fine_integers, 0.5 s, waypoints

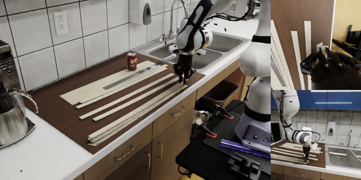R 436 -166 218, 1 1 -100, -100 5 -1, 24. Camera -171 959 881, 56 -67 -50, -77 -64 0
43588,-16579,21805,-21568,22667,46,2360

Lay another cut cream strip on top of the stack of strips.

43587,-16580,21805,-21586,22646,47,3776
